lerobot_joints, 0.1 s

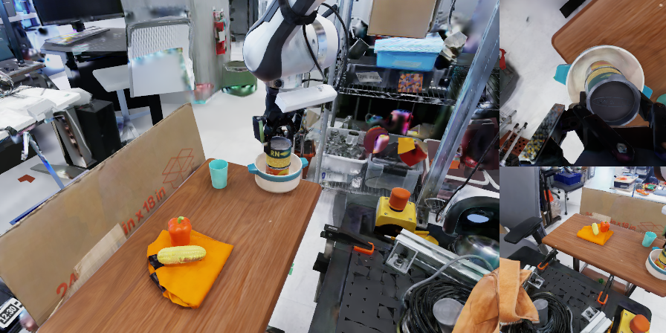R joints -5 28 -22 -116 16 142 -3, 537 -273 105, 0 0 -100, 57 82 0, 65. Camera 290 406 531, 36 -75 -56, -90 -44 0
{"j1.pos": -5.4, "j2.pos": 28.1, "j3.pos": -22.0, "j4.pos": -115.5, "j5.pos": 16.0, "j6.pos": 141.9, "j7.pos": -3.2, "grip.pos": 74}

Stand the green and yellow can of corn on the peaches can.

{"j1.pos": -5.2, "j2.pos": 27.7, "j3.pos": -22.1, "j4.pos": -116.0, "j5.pos": 16.0, "j6.pos": 142.0, "j7.pos": -2.7, "grip.pos": 94}
